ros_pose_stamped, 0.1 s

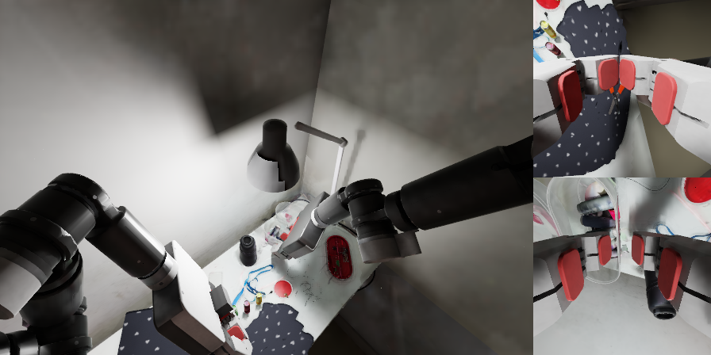R 469 -57 58, 28 27 -92, -84 54 -10, 31. L 183 36 165, -17 -38 -91, -88 -36 31, 7. Base. Camera 77 -1 757, 69 -2 -72, -1 -100 1
right_pose: {position: {x: 0.4692, y: -0.0567, z: 0.0580}, orientation: {x: -0.479, y: 0.855, z: 0.051, w: 0.191}}
right_gripper: {position: 0.0307}
left_pose: {position: {x: 0.1829, y: 0.0364, z: 0.1652}, orientation: {x: 0.825, y: -0.524, z: 0.033, w: 0.210}}
left_gripper: {position: 0.0066}
base: {forward: 0.0000, left: 0.0000, turn_left: 0.000}

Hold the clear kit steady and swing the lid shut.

right_pose: {position: {x: 0.4701, y: -0.0590, z: 0.0692}, orientation: {x: -0.479, y: 0.855, z: 0.049, w: 0.191}}
right_gripper: {position: 0.0299}
left_gripper: {position: 0.0060}
base: {forward: 0.0000, left: 0.0001, turn_left: 0.000}
